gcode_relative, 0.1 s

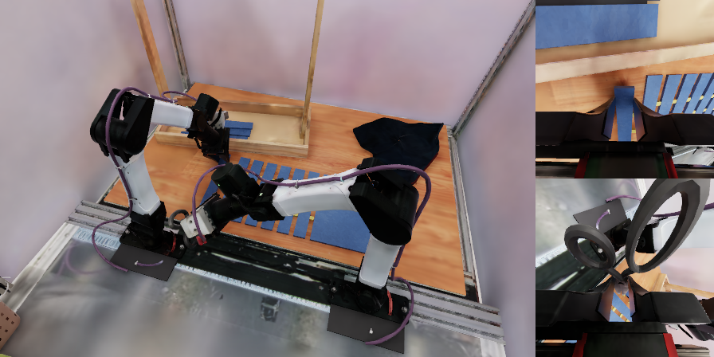R 41 166 126, -26 81 -52, 44 58 68, 26. L 344 226 26, 43 -22 -87, 4 -97 26, 36. Camera -325 -133 810, 61 18 -77, 28 -96 0

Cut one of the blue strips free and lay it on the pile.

T1 G91 G1 X0.0 Y0.0 Z0.0 A0.0 B0.0 C0.0 S0.0
T2 G91 G1 X0.0 Y0.0 Z0.0 A0.0 B0.0 C0.0 S19.5
